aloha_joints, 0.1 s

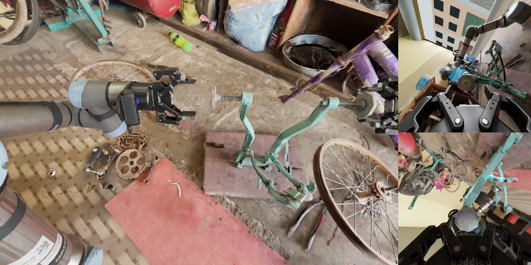R joints -86 -129 -50 -184 169 -38, 593 -280 405, -26 96 1, -80 -21 -56, 76. L joints -80 -104 -120 43 6 -292, 477 128 405, 27 -96 0, -38 -11 -92, 86. Camera 152 4 751, 54 19 -82, 33 -94 -1
[-1.400, -1.819, -2.099, 0.749, 0.102, -5.098, 0.98, -1.503, -2.255, -0.872, -3.211, 2.942, -0.657, 0.87]

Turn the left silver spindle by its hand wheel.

[-1.398, -1.820, -2.088, 0.708, 0.095, -5.055, 0.97, -1.503, -2.255, -0.872, -3.211, 2.942, -0.657, 0.87]
